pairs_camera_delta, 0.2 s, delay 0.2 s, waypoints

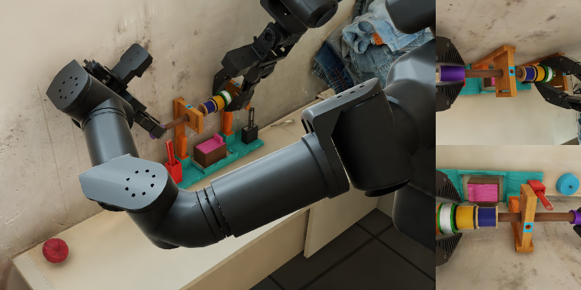R 15 -110 1328, -44 51 74, -57 -79 21, 43. L -134 -36 1217, 37 31 87, 65 59 -48, 23. Camera 904, 0 -79 -61

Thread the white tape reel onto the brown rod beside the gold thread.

R: position x=+0 y=+1 z=+0 rotation rx=-0.8 ry=-0.2 rz=+0.2 grip=-21 | L: position x=+8 y=-4 z=+5 rotation rx=-0.5 ry=+0.1 rz=+0.1 grip=-21
